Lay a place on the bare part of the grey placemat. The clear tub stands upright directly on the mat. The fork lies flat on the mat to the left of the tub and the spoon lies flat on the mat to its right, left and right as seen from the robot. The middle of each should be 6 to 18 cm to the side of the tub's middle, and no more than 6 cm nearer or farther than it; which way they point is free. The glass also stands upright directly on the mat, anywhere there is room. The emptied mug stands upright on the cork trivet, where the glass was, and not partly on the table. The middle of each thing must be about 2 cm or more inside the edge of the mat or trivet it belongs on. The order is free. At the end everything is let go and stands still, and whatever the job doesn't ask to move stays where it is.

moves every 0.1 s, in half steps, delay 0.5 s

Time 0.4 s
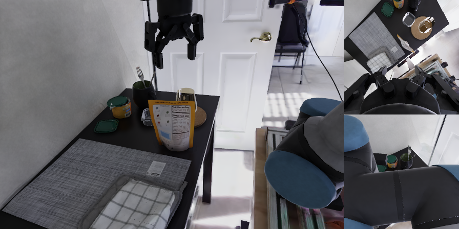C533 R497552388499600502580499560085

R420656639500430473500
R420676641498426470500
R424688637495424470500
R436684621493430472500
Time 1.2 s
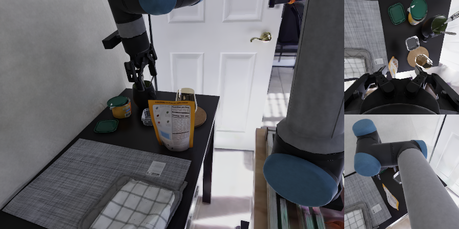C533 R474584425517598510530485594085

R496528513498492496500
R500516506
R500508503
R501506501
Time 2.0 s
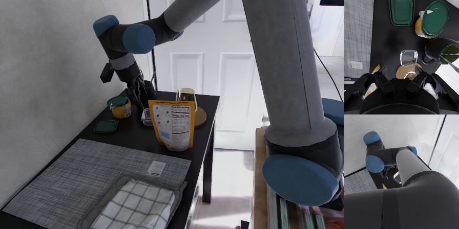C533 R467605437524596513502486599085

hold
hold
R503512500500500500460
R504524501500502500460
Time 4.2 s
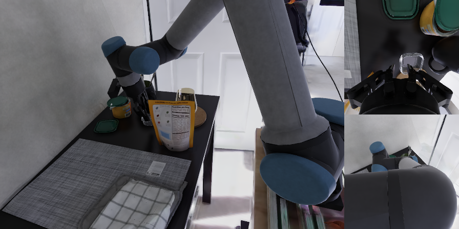C533 R470622440525596512504486599038

R508522500
R507516498500502500462
R504512498500502500462
R504508498500502500462
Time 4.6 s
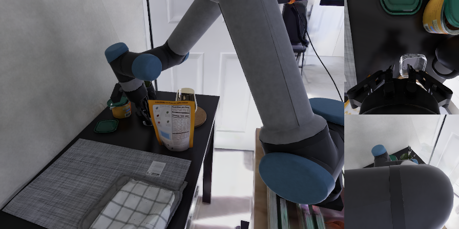C533 R471626440525596512504486599038

R503506497
R503504497500500500475
R503504497500500500490
R503502497500500500494
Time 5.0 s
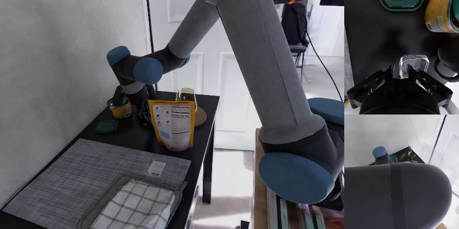C533 R472629441525596512504486599038

R503502497500500500494
R503502497499500499494
R503502497
R503502497
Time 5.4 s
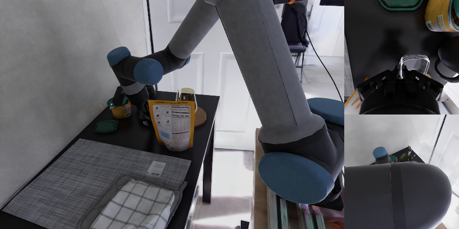C533 R472629441524596512505486599007

R503502497
R503502497
R503490497
R503478497
R501466499
R500456500
R499448501
R499454501
R499464501
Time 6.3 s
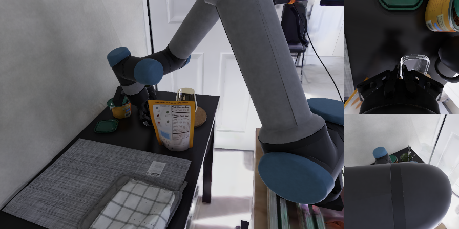C533 R472629441525596512505486599007

R499474501
R499482501
R497486503
R497490503
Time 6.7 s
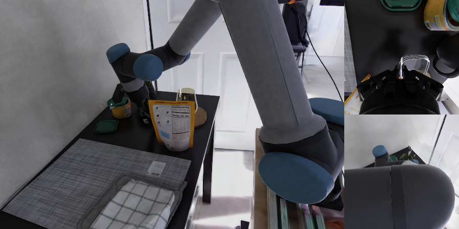C533 R473625440525596512505487599007

R497492503
R497496500
hold
hold
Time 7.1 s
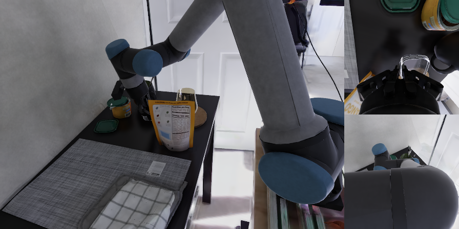C533 R473622440525596512505487599007

hold
hold
hold
hold
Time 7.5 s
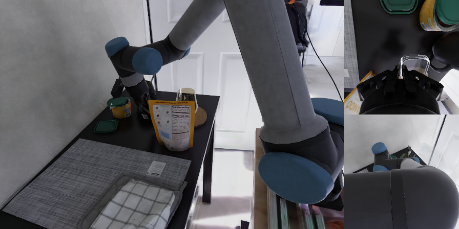C533 R472621441525596512505486599007

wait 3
R487504488500492500494
R447504454499470501494
R393504400499438501494
R336504333499402501494
R356504352499412501494
R329504299499390501494
R374502345499416501494
R354502290500396500494
R348502244501380501494
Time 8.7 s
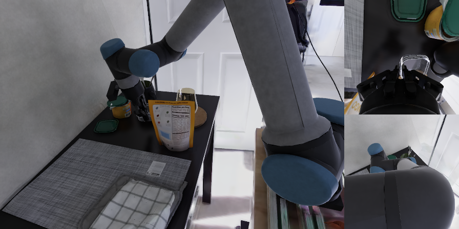C533 R464621433522596515489487599007

R378502285503402500494
R384502258503394500494
R404502268503402500494
R425502299503418500494
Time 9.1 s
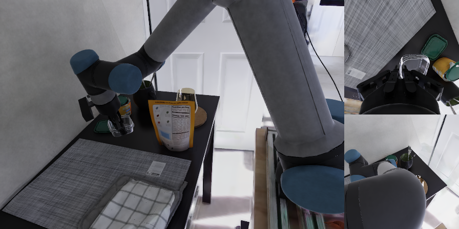C533 R446622412514597522451487586007

R450500355503442500494
R470500409501464499494
R484500452501480499494
R492500479501490499494
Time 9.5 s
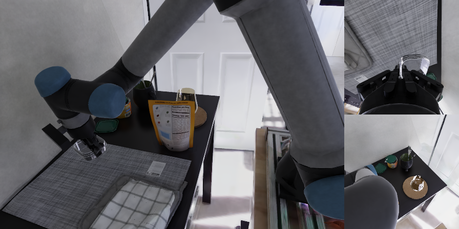C533 R430622383502596527418486556007

R497502492
hold
hold
hold
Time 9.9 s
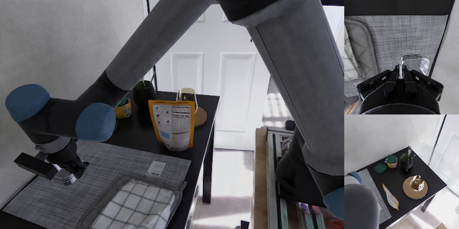C533 R424622366496596527407486535007

hold
hold
hold
R500510500
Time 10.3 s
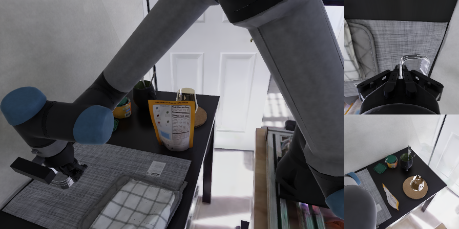C533 R424622365496596527407486533007

R500522500
R500534500
R500534500
R501530501
R503524500
R503520500
R503518500
R503514500500500500532
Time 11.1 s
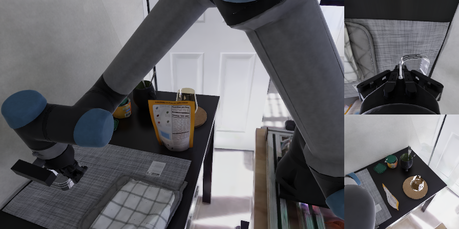C533 R423625365496596528407486533007

R503510500500500500532
R503508500500500500532
R504504501500500500532
R504504501500500500521
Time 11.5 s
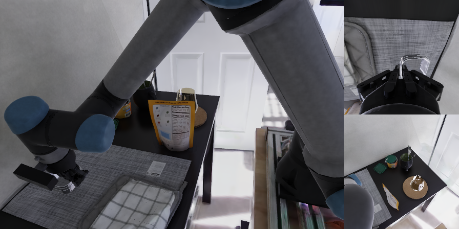C533 R423627365496596528407486533007

R503502500500500500505
hold
hold
hold
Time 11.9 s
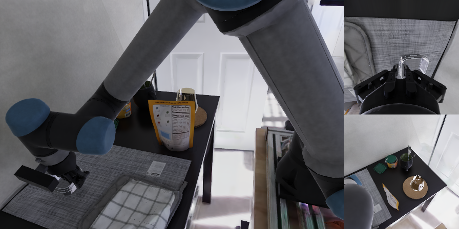C533 R423628365495596528407486533033

hold
hold
hold
hold
